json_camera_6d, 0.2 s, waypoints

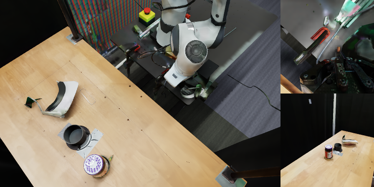R 178 -68 894, 1 19 98, 100 5 -2, 7. Camera 785, 1 -45 -89
{"arm": {"position": [0.178, -0.068, 0.894], "rotation": [0.048, -0.981, 0.190, 0.999, 0.045, -0.017], "gripper": 0.007}}

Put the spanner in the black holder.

{"arm": {"position": [0.169, -0.092, 0.852], "rotation": [0.021, -0.977, 0.213, 1.000, 0.019, -0.008], "gripper": 0.000}}
